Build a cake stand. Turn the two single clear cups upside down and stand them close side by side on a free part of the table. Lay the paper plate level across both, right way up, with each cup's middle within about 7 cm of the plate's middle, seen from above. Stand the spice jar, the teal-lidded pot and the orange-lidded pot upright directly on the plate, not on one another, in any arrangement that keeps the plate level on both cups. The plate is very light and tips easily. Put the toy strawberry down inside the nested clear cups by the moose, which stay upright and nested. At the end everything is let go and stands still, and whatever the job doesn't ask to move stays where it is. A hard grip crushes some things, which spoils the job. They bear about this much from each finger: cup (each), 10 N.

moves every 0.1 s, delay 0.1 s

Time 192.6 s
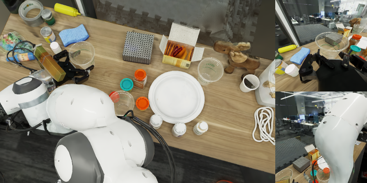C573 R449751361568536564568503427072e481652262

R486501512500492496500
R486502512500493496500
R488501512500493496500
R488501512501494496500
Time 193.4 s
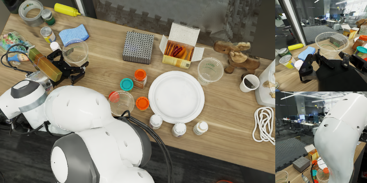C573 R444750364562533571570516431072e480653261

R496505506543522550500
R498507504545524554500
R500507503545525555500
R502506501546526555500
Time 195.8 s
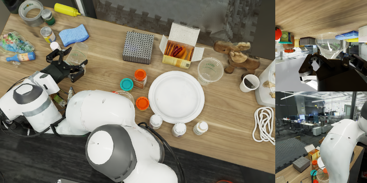C573 R443751365560533573423499564072e491668264

R499498502
R499498501
hold
hold
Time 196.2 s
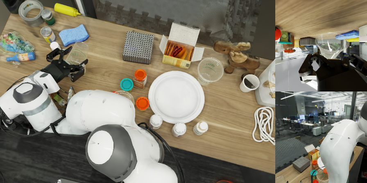C573 R443751366560533573423498564072e491668264

hold
R501504503
R504508506
R501512503
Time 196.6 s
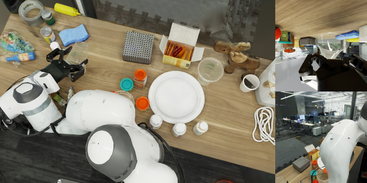C573 R444751366560533572423499564072e491669264

R497514499e487500499
R490514492e484497499
R485511488
R483509485
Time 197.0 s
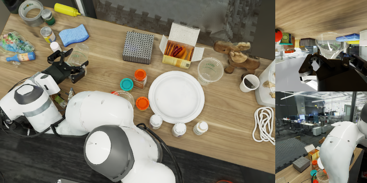C573 R442755364560533573423501564072e489670264

R485507484
R489508483
R492509482e484490498
R497509486e486489498
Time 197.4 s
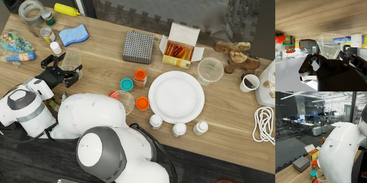C573 R436755361559533573422501563072e485670263

R498509486500502502500
R500508488
R502506491
R502504492500502502500
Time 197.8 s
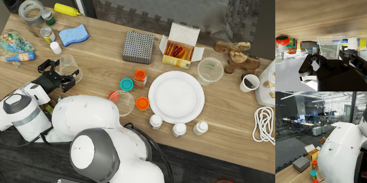C573 R434758357559534573422501563072e483670263

R501504492
R501503493e492486499
R500504492500501502500e491486499
R499504492
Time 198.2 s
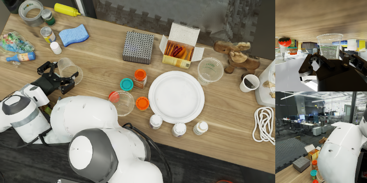C573 R433760355560536572423502564072e482670263

R499501495
R501501497
R503501499501501503500
R504501499501501503500
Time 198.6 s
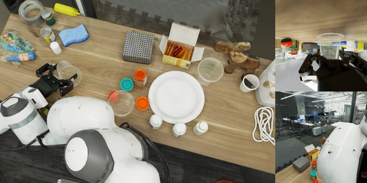C573 R432760354560535572423501564072e480669263

R503501500
hold
hold
hold
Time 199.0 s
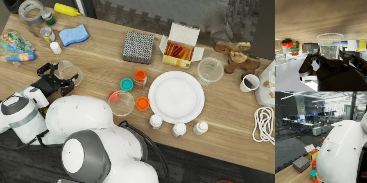C573 R433760354560536571424499565072e480667263

R499501498
R499501498
R499501498
hold
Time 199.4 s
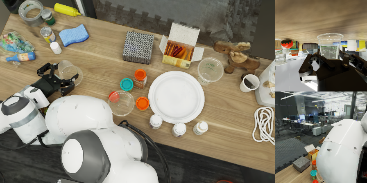C573 R433760354560536572423499564072e480666263

hold
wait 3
R500500500500500500509
R500500500500500500509
R501500500500500500508
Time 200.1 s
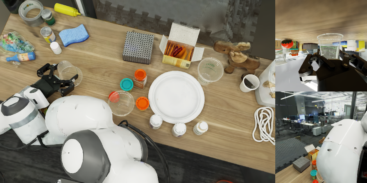C573 R433760354559536572423499564081e480666263

hold
R500499502
R500498502
R499498501
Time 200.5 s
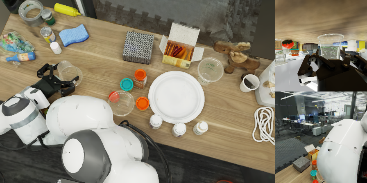C573 R433760354560536572423499564081e480666263

R499498501
R499498501
R499498501
R490492491499500500500
R482485481498500501500
R475480471
R474475463497501501500
R475474460497501500500
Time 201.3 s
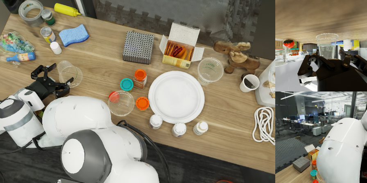C573 R426757349557540572422498563081e479664263

R476473459497501500500
R486479470485492483500
R495486480473483466500
R504491490463476452500
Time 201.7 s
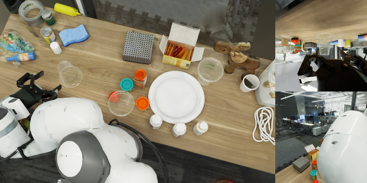C573 R418752340556543571418513556081e477660262

R507494496459472445500
R507496499457469443500
R504496500455468443500
R502495501454467443500
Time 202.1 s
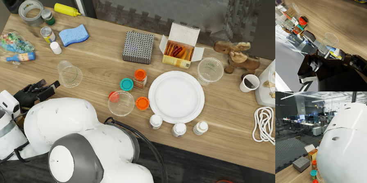C573 R420752339558543569431571514081e475656261

R501494501454467443500
R501494501454467443500
R501494501454467443500
R512496492465472453500
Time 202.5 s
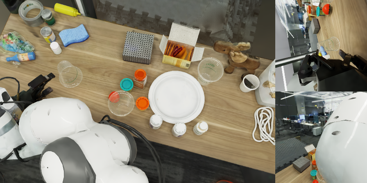C573 R420751339559543569483590459081e473652260

R522498484475476463500
R533500476482479471500
R540501472485480475500
R544500471487481477500
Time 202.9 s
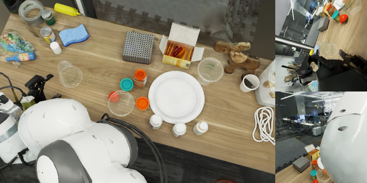C573 R426753334557540572522577440081e475647259

R544498471488481478500
R542496472489480478500
R539495473489479478500
R538495473489479479500
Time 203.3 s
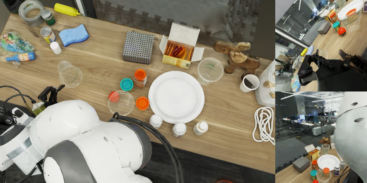C573 R439755325554538575547561436081e481639258

R537495473489479479500
R537495473489479479500
R536495474489479479500
R535495474489479479500
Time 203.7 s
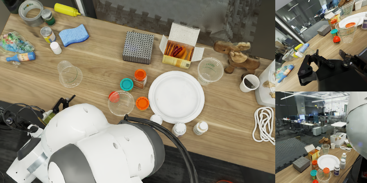C573 R451757317547537580568542440081e485631255

R535494474489479480500
R535494474489479480500
R535495475489479480500
R534497479490481482500
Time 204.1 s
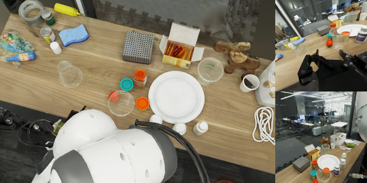C573 R462758308540539583585519450081e489624252

R530499483492484484500
R525499488494487487500
R515498493496490491500
R510501499497492495500e508495497
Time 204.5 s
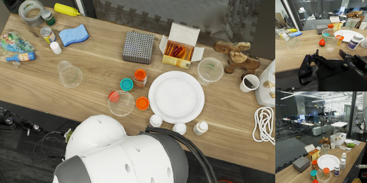C573 R472760302536540584592503460081e492620249

R507502504499494497500e508499499
R507503506499496499500
R506505507500497499500
R504505506
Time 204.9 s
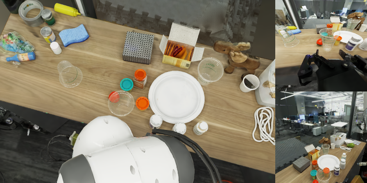C573 R476761302534540585593501462081e493620249

R502506506
R502508506
R502509506
R500508505
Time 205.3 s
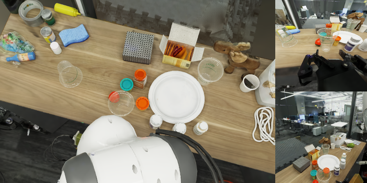C573 R478762302534540585593500463081e494620250

R498506505
R495504506
R494503506
R494503506
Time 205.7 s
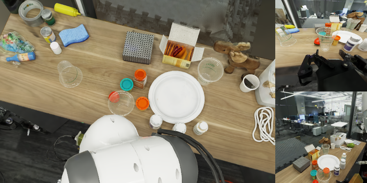C573 R479762302534540585593499463081e495621250

R494503506
R495503506
R497503505
R499503504
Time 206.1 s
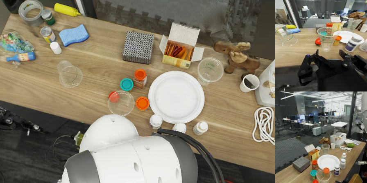C573 R478763303532540586594500465081e495621250

R500502502
hold
hold
hold
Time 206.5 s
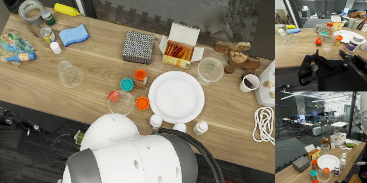C573 R478763304532540586593500464081e495622251

hold
R504501510
R508503520
R508503520
R509504521
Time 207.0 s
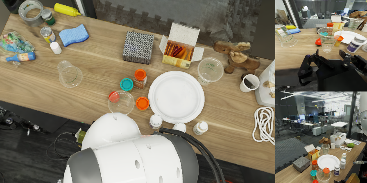C573 R479764307532540586593501464081e496622251

R507505519
R506505518
R504505516
R502504511
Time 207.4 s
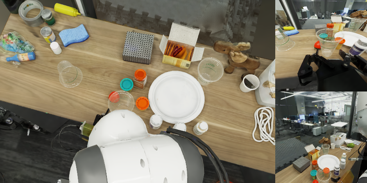C573 R482764313532540586593502464081e497623251

R501504509
R501503508
R501503509e496500500
R502502510e495499500
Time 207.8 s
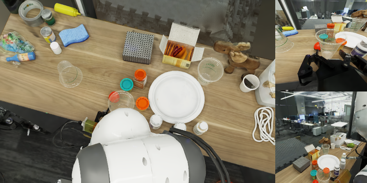C573 R483765315533540586593502464081e498623252

R502501510
R499500508
R496499505
R495499502
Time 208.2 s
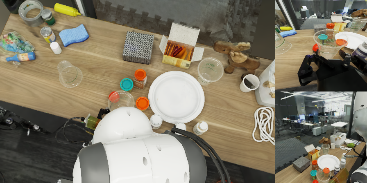C573 R485765318533540585593502463081e498624252

R495499501
R495500500
R495500500
R496499500
R497499501
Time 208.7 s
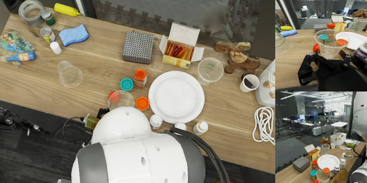C573 R483766318532540586593501465081e498624252

hold
hold
R502499499
R502499499
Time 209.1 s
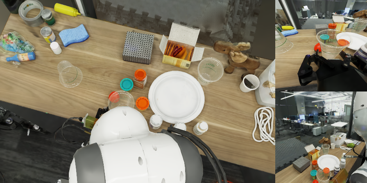C573 R483766318532540586594500465081e497624252

hold
hold
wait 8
R500499500500500500491
R500499499499500500491
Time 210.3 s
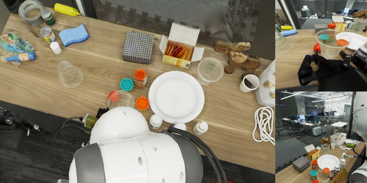C573 R483765318532540586593500464080e497623252

R500499499499500500492
hold
hold
hold
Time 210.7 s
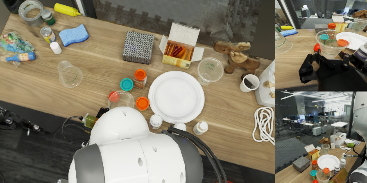C573 R483765318532541585593500464072e497623251

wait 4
R500486501
R500471501
R500458501
R500449501
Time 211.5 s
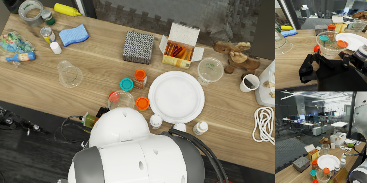C573 R483761318533541585593500464072e497619248

R501445500
R502444499
R502444499
R501445499
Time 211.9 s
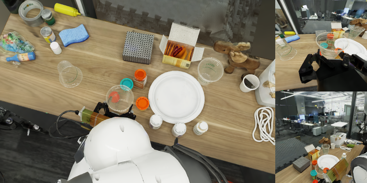C573 R483746319533542585593500464072e497607238

R493452509502504499500
R485459519503509498500
R481472520503509498500
R473486529504511499500
